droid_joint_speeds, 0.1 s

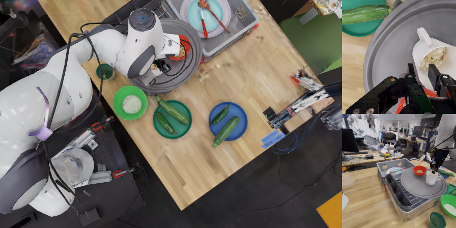R joints 29 10 -4 -127 -8 136 10, 500 211 221, 3 -10 -99, -32 94 -11, 26. Camera 438 -36 1140, 3 6 -100, 90 -43 0

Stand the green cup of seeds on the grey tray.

[0.03, -0.37, 0.19, -0.29, 0.17, -0.08, -0.03, 0.71]
